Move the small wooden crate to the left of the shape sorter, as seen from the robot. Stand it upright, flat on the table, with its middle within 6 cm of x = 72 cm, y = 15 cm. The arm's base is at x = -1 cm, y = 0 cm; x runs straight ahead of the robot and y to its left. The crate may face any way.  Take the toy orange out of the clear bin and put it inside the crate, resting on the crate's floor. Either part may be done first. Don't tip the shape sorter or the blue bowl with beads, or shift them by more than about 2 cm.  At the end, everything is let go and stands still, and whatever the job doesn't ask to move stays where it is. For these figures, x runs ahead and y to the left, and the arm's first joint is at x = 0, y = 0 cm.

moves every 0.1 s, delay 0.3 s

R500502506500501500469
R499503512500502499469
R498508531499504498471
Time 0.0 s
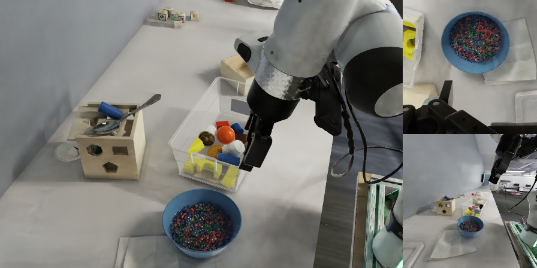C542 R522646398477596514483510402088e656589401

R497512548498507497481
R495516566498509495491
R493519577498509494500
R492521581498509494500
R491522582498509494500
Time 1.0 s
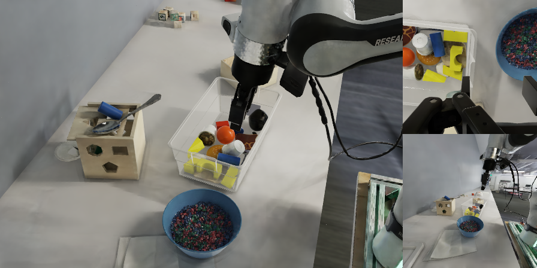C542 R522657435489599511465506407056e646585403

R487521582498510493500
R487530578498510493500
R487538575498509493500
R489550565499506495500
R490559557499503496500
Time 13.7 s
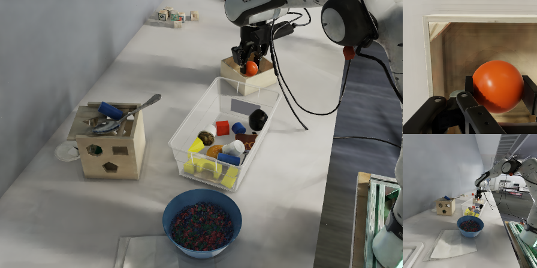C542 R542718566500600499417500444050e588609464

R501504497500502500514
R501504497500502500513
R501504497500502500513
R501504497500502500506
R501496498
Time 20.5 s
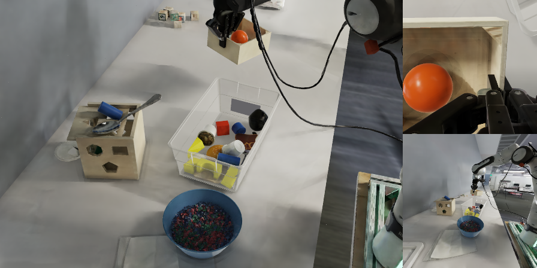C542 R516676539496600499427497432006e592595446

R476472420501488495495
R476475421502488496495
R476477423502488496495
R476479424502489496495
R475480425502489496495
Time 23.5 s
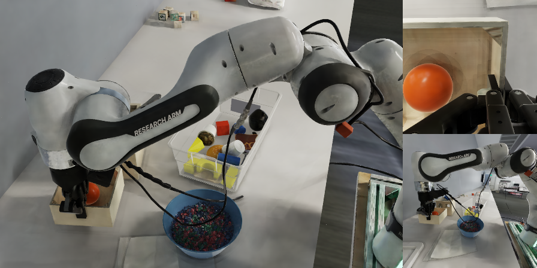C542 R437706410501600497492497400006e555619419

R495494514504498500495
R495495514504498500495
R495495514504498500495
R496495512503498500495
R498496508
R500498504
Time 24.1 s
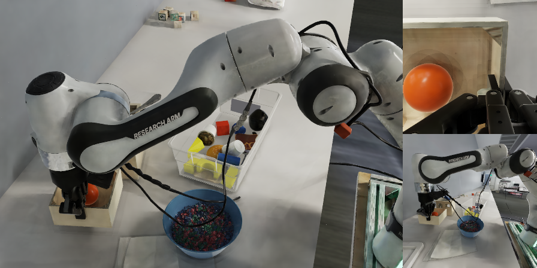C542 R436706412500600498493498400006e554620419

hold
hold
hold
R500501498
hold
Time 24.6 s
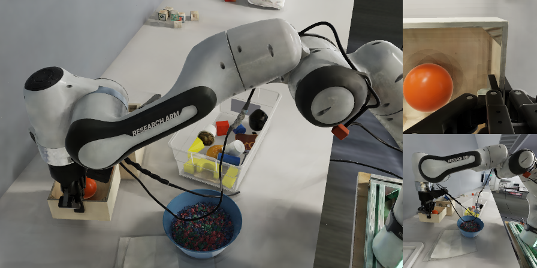C542 R435705414500600500494500400006e554621420

hold
hold
hold
hold
hold
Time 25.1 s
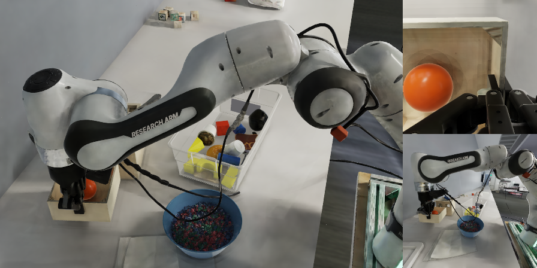C542 R435706414500600500495500400006e554621419

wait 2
R501504500
R501509500
R501516500
R500522500
R500523499
R498522499
R498519499
R498517500
R498513500
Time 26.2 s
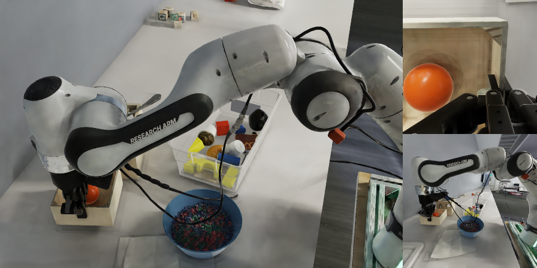C542 R436711414502600500495500400006e553623420

R499510500
R499507499
R499505499
R500505499500501502529
R500506499500501502529
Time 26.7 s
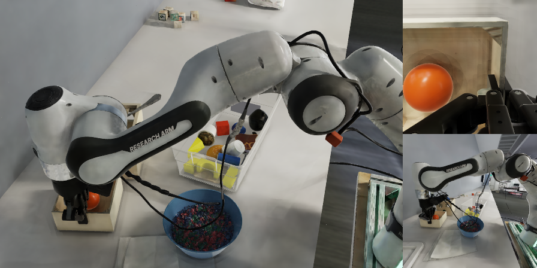C542 R435715414502600500495500400006e552625420

R500506499500501502527
R501505499500501502517
R502503500500501501508
R503500500
R503491501
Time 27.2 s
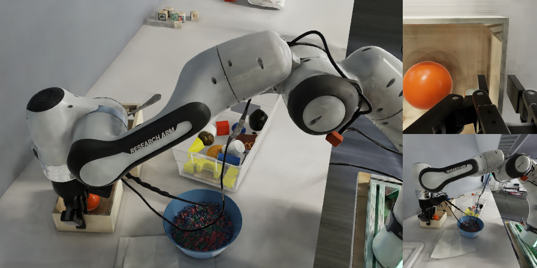C542 R435716414501600500495500400030e552625420

R502483501
R502467501
R503455500
R505445500500500498540
R505439499499500497540
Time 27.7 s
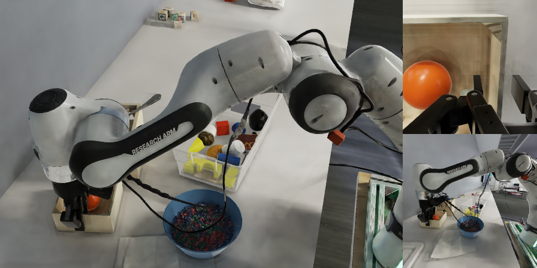C542 R434714414498600500495500400035e553623419

R504445498499500497540
R503453496498500497540
R502469495498500498532
R501480494497499498522
R501490494497499497514
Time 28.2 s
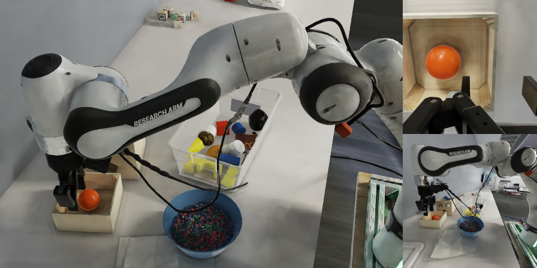C542 R435694415498600502494502400065e556618419

R501496494497499497505
R501498494497499497500
R500499494497499497500
R500499494497499497500
R500499494497499498500
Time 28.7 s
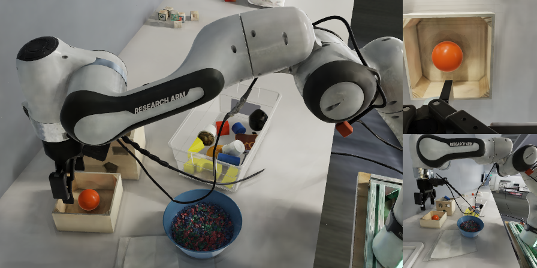C542 R435689415498600503494502400087e556617418

R497499494497499499500
R495498496
R495497498
R496496500
R497497501
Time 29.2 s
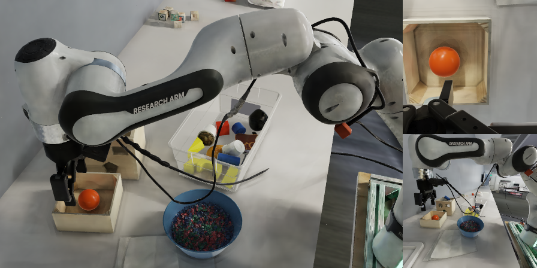C542 R436690414501600501494501400088e556618418

R499498501
hold
hold
hold
hold
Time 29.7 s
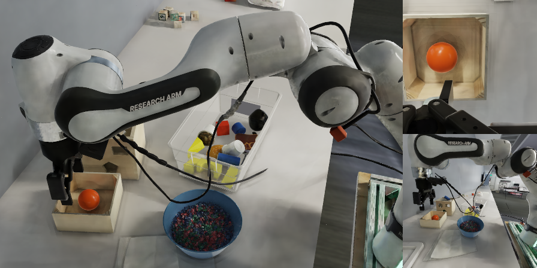C542 R435689414500600500495500400088e555619418

hold
hold
hold
hold
hold
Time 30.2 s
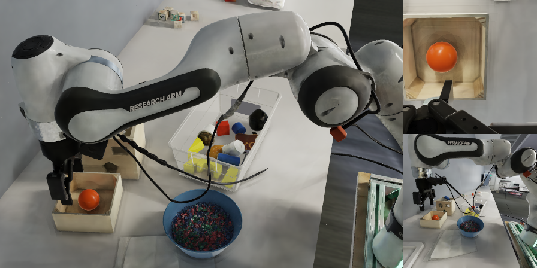C542 R435689414500600500495500400088e555619418

hold
hold
hold
hold
hold
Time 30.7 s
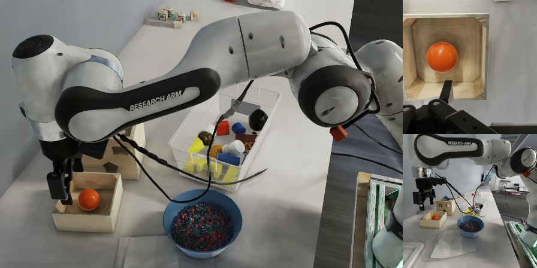C542 R435689414500600500495500400088e555619418

done
